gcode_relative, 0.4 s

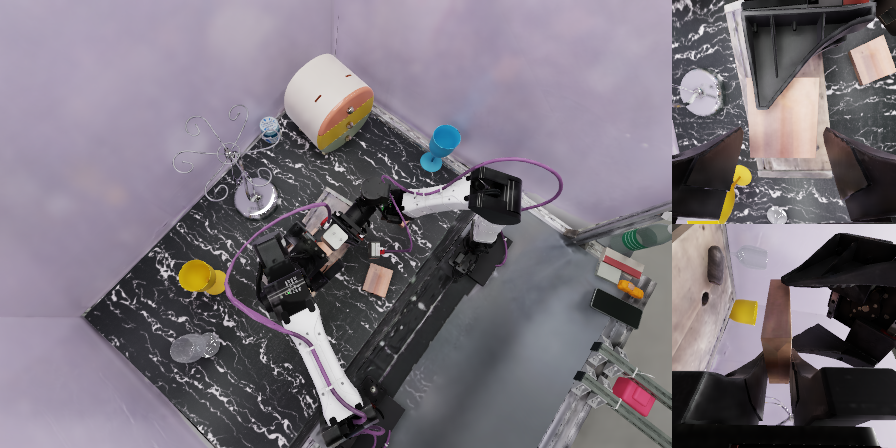R 358 29 232, 4 100 -3, -17 4 98, 21. L 347 68 249, 9 -66 -75, -98 8 -19, 90. Camera 207 161 1056, 16 -23 -96, -79 -62 1

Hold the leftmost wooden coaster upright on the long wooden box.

T1 G91 G1 X-0.8 Y-0.6 Z2.1 A0.4 B1.9 C0.2 S0.0
T2 G91 G1 X-4.2 Y26.9 Z14.4 A-6.8 B-0.7 C6.0 S90.6
